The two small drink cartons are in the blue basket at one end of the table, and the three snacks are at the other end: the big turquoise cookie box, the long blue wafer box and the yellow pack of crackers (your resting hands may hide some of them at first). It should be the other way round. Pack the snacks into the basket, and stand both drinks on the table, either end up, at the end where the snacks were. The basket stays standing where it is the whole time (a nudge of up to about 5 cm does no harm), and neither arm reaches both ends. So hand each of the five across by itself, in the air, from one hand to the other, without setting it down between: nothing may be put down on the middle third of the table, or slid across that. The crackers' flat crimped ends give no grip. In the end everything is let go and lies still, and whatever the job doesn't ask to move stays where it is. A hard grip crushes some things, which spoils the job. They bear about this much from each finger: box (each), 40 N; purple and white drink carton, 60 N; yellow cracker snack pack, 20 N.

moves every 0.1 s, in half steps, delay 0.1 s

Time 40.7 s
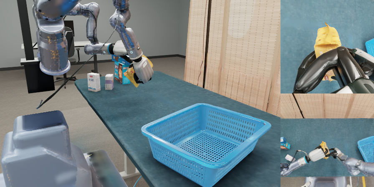C518 R501563523473522594572569504073e492459449 L503550534557582491541462417043e440488582

R498500499500500500484
R498500499500500500484
R498500499500500500492
R500500500500500500492
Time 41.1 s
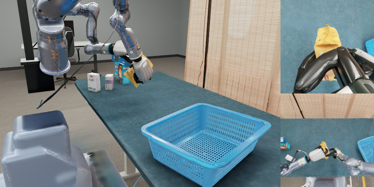C518 R501563523473522594572569504068e492459449 L503551534557582491541462417043e440488582

R500500500500500500492
hold
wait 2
L500500500500500500540
L500500500500500500540
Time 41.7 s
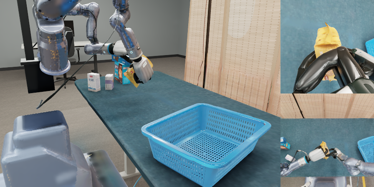C518 R501563523473522594572569504068e492459449 L503550534557582491541462417047e440488582

L500502500500500500522
L500502500500500500507
hold
hold
